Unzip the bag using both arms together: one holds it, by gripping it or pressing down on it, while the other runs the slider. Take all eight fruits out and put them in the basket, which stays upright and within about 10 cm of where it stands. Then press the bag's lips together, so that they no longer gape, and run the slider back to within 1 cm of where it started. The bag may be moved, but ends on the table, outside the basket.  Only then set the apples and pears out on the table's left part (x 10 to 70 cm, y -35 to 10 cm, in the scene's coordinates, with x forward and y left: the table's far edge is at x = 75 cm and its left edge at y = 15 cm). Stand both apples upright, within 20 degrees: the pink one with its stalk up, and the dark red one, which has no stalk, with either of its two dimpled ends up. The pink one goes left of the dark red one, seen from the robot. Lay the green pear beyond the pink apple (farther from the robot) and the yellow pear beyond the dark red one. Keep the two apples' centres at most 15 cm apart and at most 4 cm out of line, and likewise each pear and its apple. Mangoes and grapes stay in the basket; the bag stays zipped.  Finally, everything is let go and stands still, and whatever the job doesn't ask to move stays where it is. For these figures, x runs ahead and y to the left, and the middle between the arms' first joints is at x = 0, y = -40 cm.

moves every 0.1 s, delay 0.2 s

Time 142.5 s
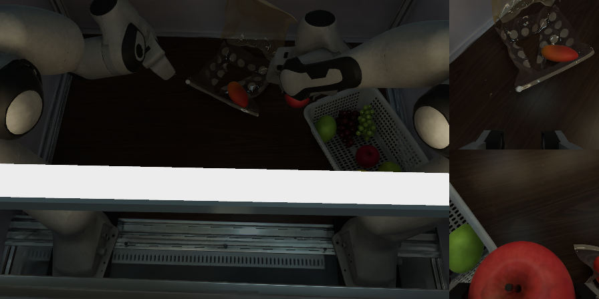C563 R563739413501600490404503529068e599619329 L457727436531593520556499417027e406619335

R580500443479515505500
R567518443480514506500
R555535443482513507500
R533555448485510506500
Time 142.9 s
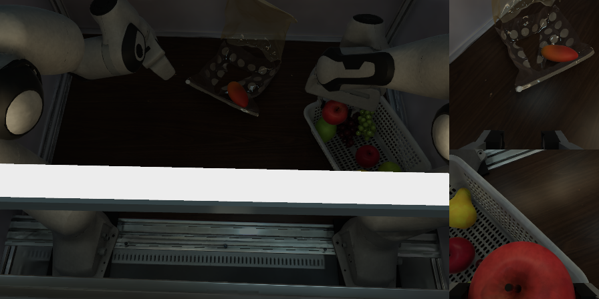C563 R588739399494595470409508541068e604618322 L457727436531593520556499417027e406619335

R518568453487508505500
R505567465491506503500
R501562473492504502500
R499549481495503501500
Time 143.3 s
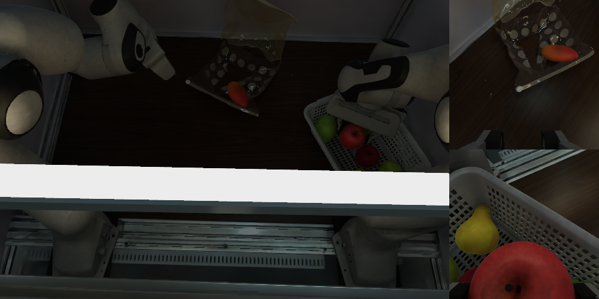C563 R597754386486591460413508548068e605619327 L457727436531593520556499417027e406619335

R498539486496502501500
R497530489
R496524490
R496517492
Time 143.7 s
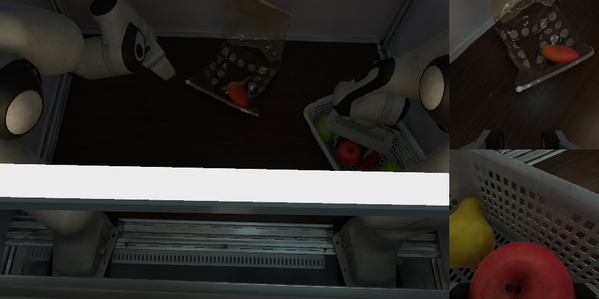C563 R598767383484589457414508550068e604621340 L457727436531593520556499417027e406619335

R496511494
R496507495
R496505496
R496504496
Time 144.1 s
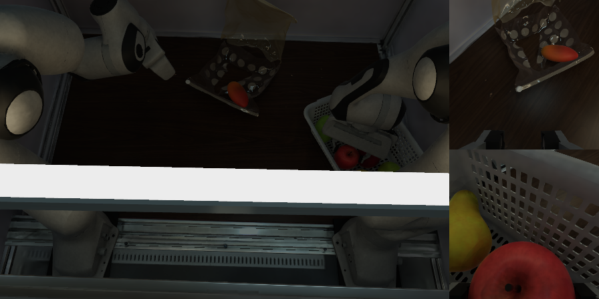C563 R598770382484589457414509550068e603622345 L457727436531593520556499417027e406619335

R496504496
R497504496
R499503496
R500502497
